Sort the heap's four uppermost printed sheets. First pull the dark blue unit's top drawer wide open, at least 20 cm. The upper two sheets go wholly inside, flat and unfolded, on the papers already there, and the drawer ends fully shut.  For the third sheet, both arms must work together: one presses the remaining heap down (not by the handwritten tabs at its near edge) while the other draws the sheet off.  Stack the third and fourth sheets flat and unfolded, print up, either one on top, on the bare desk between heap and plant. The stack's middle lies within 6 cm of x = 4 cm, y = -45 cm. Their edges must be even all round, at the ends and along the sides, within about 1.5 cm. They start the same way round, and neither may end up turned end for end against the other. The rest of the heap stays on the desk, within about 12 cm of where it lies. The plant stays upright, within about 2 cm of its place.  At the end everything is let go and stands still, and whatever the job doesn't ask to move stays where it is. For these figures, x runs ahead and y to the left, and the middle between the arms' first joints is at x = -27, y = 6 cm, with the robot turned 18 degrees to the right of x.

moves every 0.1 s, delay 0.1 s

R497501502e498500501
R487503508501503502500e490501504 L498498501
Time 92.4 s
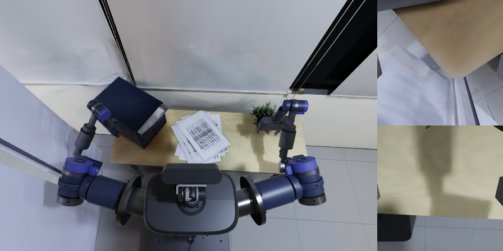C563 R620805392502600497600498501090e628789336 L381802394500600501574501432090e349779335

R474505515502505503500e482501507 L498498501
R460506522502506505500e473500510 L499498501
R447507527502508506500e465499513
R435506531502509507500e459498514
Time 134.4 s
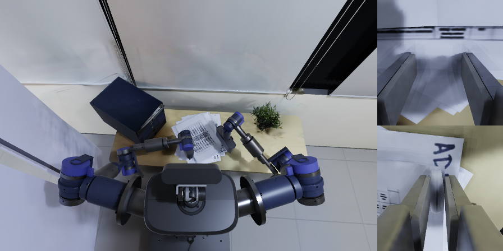C563 R556835383505600503549500413011e618793334 L494850377500600500545500411034e411778351

R513502496498502504490e505507481
R522503494498504505490e508509471
R532505493498506505490e511510463
R543506492499508505490e513510457
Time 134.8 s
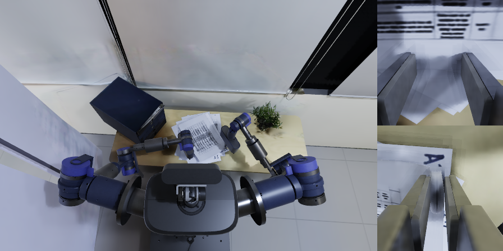C563 R566836381498600501543501410011e621795322 L494850377500600500545500411034e411778351

R554507490499509504490e515508453
R565508487500510501490e516505451
R574508484500510499490e517503451
R579507480500510497490e517500452
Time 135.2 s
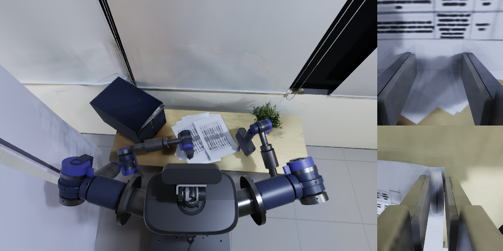C563 R590838377496600501533502406011e626797306 L494850377500600500545500411034e411778351

R579504478500510495490e517497456
R575502476500509494490e516495461
R565500477500507494490e513495467
R550499480500505495490e510495475
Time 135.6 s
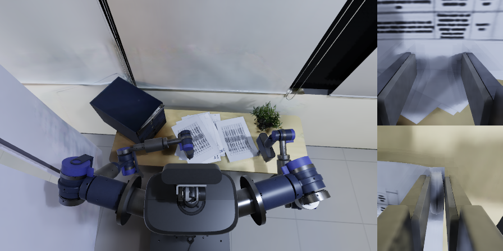C563 R620839369504600502521501402011e632796291 L494850377500600500545500411034e411778351

R531499487499503497490e506497486
R512499495e502499495
R503499499
hold
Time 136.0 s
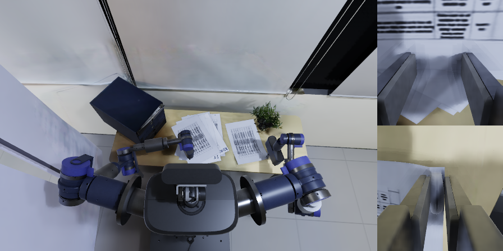C563 R628839365507600501519499402011e634795286 L494850377500600500545500411034e411778351

hold
hold
R501506499500500501490 L500499500
R501512498500500502490 L500496500
R500515498500501503490 L500495500
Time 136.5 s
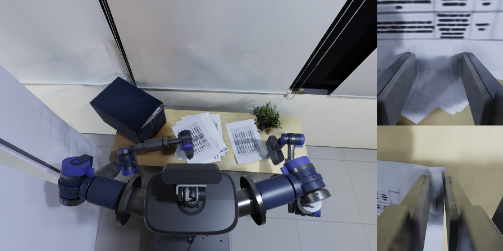C563 R629842366505600501518500402011e634795285 L494849377500600500545500411034e411778351

R500515498500501503490 L501495500
R500514497500500503490 L500495500
R500514497499500503490e506497493 L500495500
R501513498e507497495 L500495500
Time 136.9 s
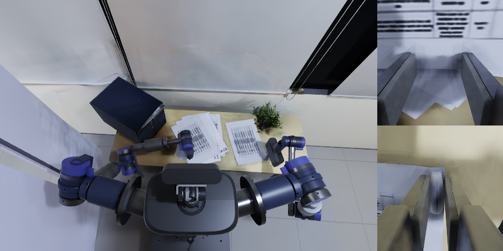C563 R628847365501600501518501402011e634795282 L493848377499600499545500411034e411778351

R501507499500500501520 L500491500
R500502499500500501520 L500488501
R500500500500500500511 L500486501e497494508
L500486500e497494509
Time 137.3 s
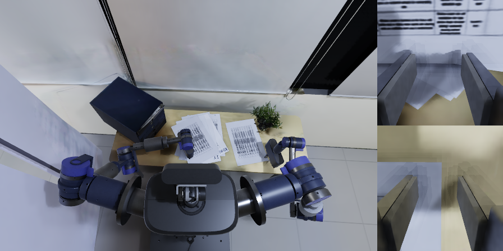C563 R629849364500600501518501402030e635794281 L494843377500600499545499411034e411777353

L500491501
R501499500500500500516 L498491499501499500526
R500497500500500500516e508498501 L496488498501499500526
R500497500500500500505e508498501 L496487498500500500510
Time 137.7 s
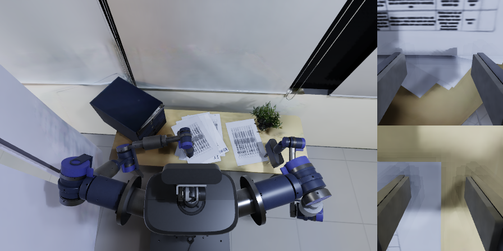C563 R629849365500600501517501402046e636794281 L493839376499600500545500411060e410776355

R501497500 L496487498
R500497500 L496487498
R500497500 L496487498
R501497500 L496486498
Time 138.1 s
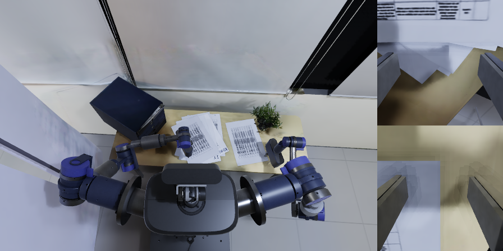C563 R629848364500600500518500402046e637794281 L491833375499600500545500411060e409775355

L497492499
R500487500 L491478495500500500530
R500476500e512498509 L484460491500500500530
R500468501e514497514 L482458490500500499513
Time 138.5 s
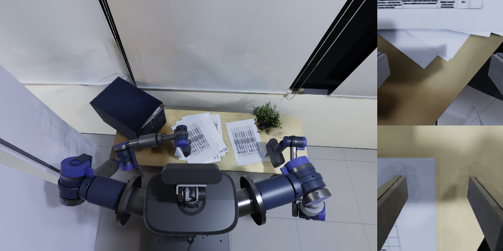C563 R629843363500600500518500402046e639793283 L487823373499600500545500411090e408775357

R501463501 L481463491
R500477501 L489480495
R501494502 L498495499
hold
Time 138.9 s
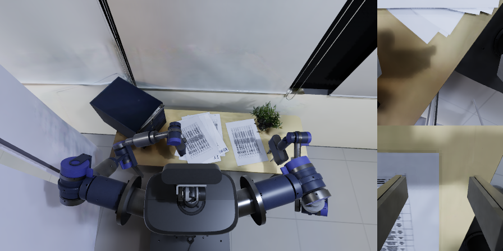C563 R629833364500600500518500402046e641793288 L482813371500600500546499411090e406774358

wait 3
R491503501e494502503
R467512506498499502500e479508510
R436520512496496504500e460514522
R409521517496493505500e443515531
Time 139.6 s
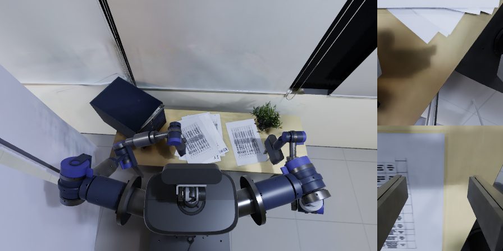C563 R611839367497600496522497402046e629796294 L482813371500600500546500411090e406774358

R390515521497491504500e432512536
R382504522499489501500e428506540
R386493521502487499500e430499538
R400485518505486498500e438494533
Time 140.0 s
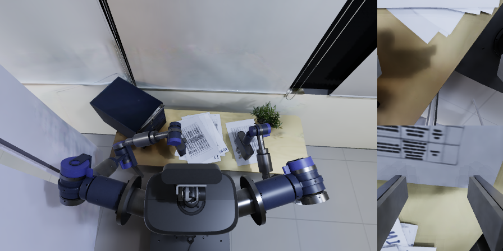C563 R564841375497600495537497407046e604798307 L482813371500600500546500411090e406774358

R422482513506489497500e452492525
R453487508504493497500e471494516
R482494504502497499500e488497507
R497499501
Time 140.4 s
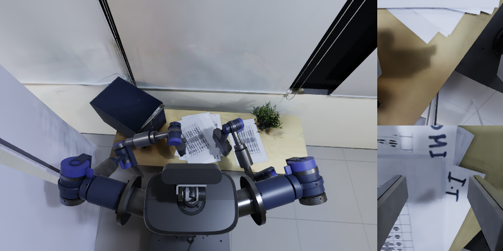C563 R547836377500600500545500411046e592797314 L482813371500600500546500411090e406774358

hold
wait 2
R500506500
R500512499
R501514499
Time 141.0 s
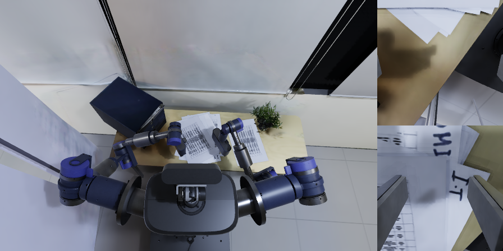C563 R547839378499600501545501411046e592797313 L482813371500600500546500411090e406774358

R501514499
R501514499
R501514499
R501515499
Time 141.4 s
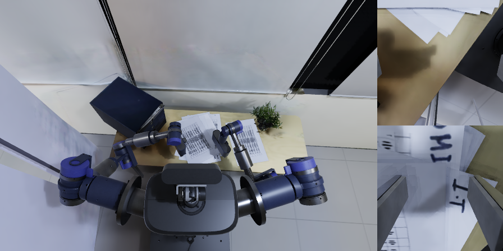C563 R548844378500600501545501411046e593797311 L482813371500600500546500411090e406774358

R501512499
R500509499
R500507500
R500504500499499500460
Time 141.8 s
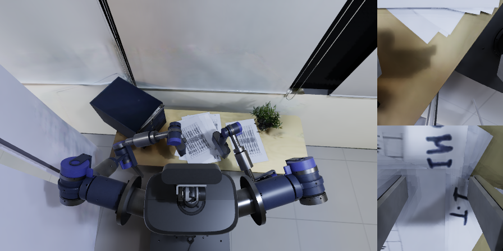C563 R548848378500600500545501411038e594798309 L482813371500600500546500411090e406774358

R500501500499499500460
R500500500500500500471
R500500500500500500490
R500500500500500500490
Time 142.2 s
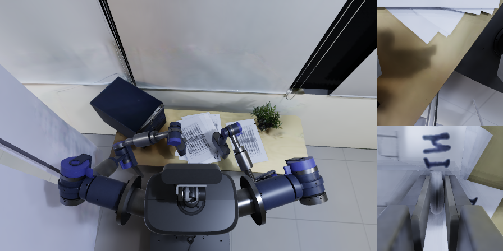C563 R548849377500600500545500411011e594798309 L482813371500600500546500411090e406774358

R500500500500500500490
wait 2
R500491500501500498490
R501482500502500496490
R500467502504500493490
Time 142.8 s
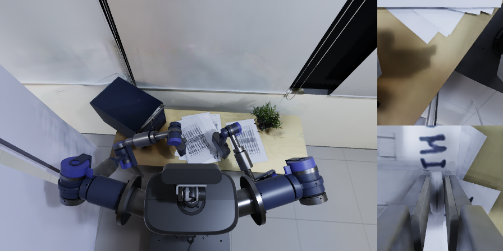C563 R549846377503600500545499411011e593797311 L482813371500600500546500411090e406774358

R499455504505500491490
R498470504503500494490
R499491502
hold
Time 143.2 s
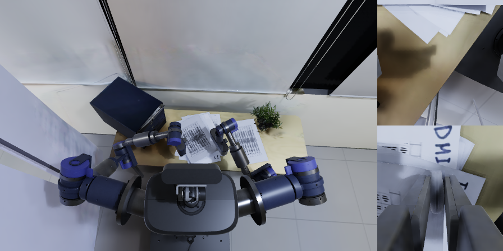C563 R548834378511599505545500411011e589796316 L482813371500600500546500411090e406774358

hold
hold
R508503499499501501490e505502496
R529509497497504502490e517505489
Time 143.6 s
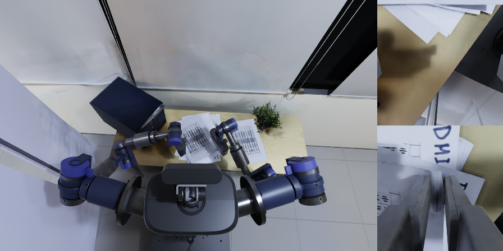C563 R549834378511599504545499411011e592797314 L482813371500600500546500411090e406774358

R558516493496508503490e534508479
R584519490496511504490e548509470
R604516487497513502490e558506464
R616508484500513500490e562501462
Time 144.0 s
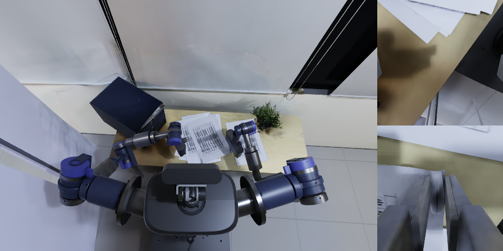C563 R581841375506600498532496405011e608798305 L482813371500600500546500411090e406774358

R616498483502511498490e561496462
R606490483503509495490e555492467
R583486486503506495490e543491474
R550489490502503496490e527493484
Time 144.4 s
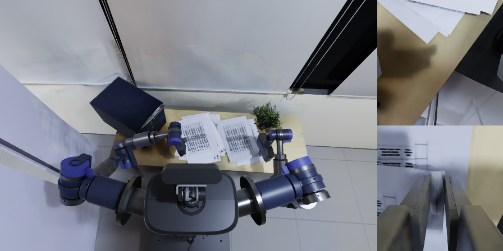C563 R624837369511599501519499402011e628797293 L482813371500600500546500411090e406774358

R520495496e511497493
R504499499
hold
hold
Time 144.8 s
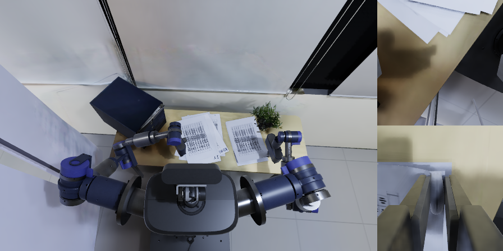C563 R629836368513599502518500402011e633796290 L482813371500600500546500411090e406774358

hold
R500506499500500502490
R500512497500500504490
R501514495499501504490
R501514495499501504490
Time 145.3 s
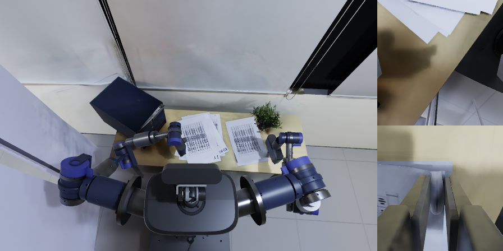C563 R629840367509600502518500402011e633796287 L482813371500600500546500411090e406774358

R500514496499500504490
R500510497500500503490e508497493
R500509497500500503490e509497493
R501512497499500503490
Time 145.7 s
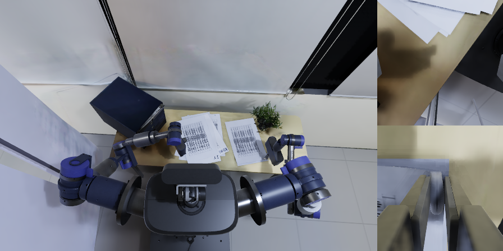C563 R629844366503600502518501402011e634795284 L482813371500600500546500411090e406774358

R500514497499500503490
R500511497
R501505498500500501520
R500501499500500501520
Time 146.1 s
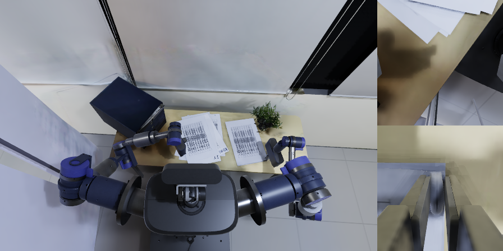C563 R629848365500600501518501402019e634794282 L482813371500600500546500411090e406774358

R500500500500500500511
hold
hold
hold
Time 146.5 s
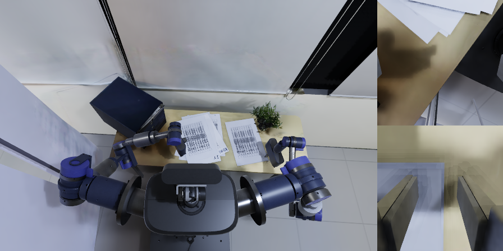C563 R629848365500600501518501402030e634794282 L482813371500600500546500411090e406774358

R500496500500500500516
R500492500500500500516
R500482500500500500519
R500474500500500500514e511498511
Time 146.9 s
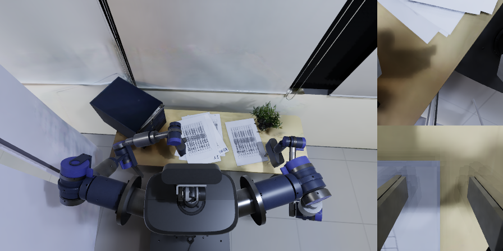C563 R629845364500600500518500402056e636794284 L482813371500600500546500411090e406774358

R500460501500500500534e515498519
R501448501500500500530
R501467502500500500513
R501491502
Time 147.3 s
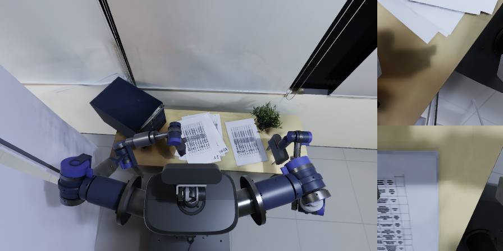C563 R629828365500600501518501402090e639794290 L482813371500600500546500411090e406774358

hold
hold
hold
hold
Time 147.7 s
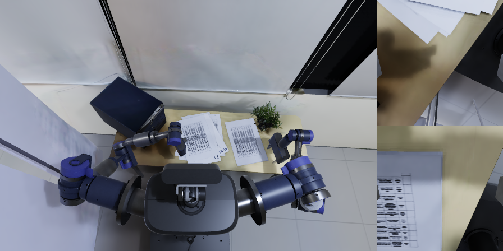C563 R629828365500600500518500402090e640794291 L482813371500600500546500411090e406774358

hold
hold
hold
hold
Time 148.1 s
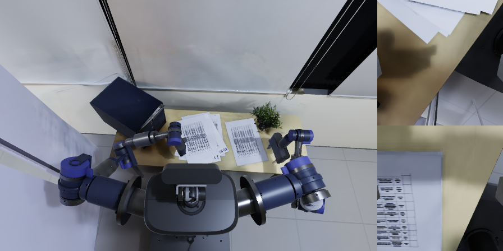C563 R629828365500600500518500402090e640794291 L482813371500600500546500411090e406774358

hold
hold
hold
hold
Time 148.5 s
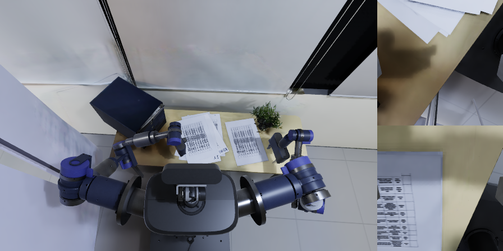C563 R629828365500600500518500402090e640794291 L482813371500600500546500411090e406774358

done
